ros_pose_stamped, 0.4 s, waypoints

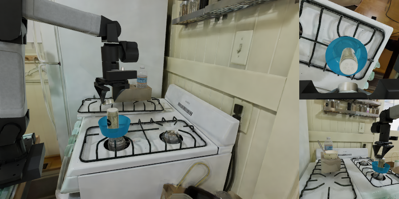R 301 42 170, 1 -5 -100, -99 -15 0, 41. Camera 175 -539 367, 44 84 -31, 89 -45 4
pose: {position: {x: 0.3005, y: 0.0420, z: 0.1700}, orientation: {x: 0.757, y: -0.653, z: 0.019, w: 0.018}}
gripper: {position: 0.0405}

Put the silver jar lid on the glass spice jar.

pose: {position: {x: 0.3040, y: 0.0223, z: 0.1660}, orientation: {x: 0.735, y: -0.678, z: 0.015, w: 0.025}}
gripper: {position: 0.0000}
